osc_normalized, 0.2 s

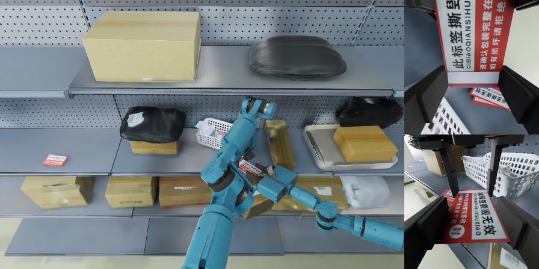R 615 217 66, 61 75 -25, 76 -64 -8, 53. L 658 267 56, -8 -4 -100, -76 65 3, 53. Base. Camera 17 353 873, 69 9 -72, 12 -99 0

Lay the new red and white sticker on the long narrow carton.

[-0.028, -0.006, 0.007, 0.003, 0.002, 0.008, -0.40, 0.011, 0.020, -0.003, -0.007, -0.001, -0.007, -0.18, 0.000, 0.000, 0.000]
